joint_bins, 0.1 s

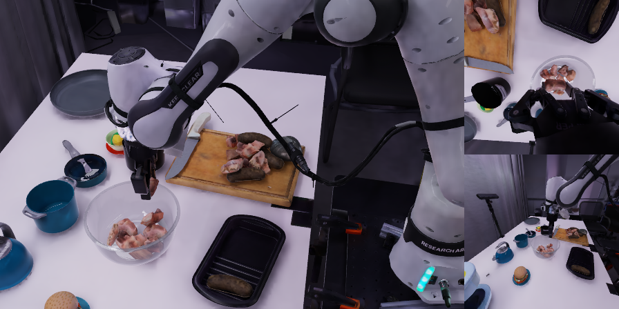R joints -6 28 1 -113 0 141 -12, 611 -56 150, -1 0 -100, -12 99 0, 54. Camera 260 712 970, 15 -74 -66, -98 -20 0

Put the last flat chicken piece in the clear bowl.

130 134 128 130 128 132 130 40
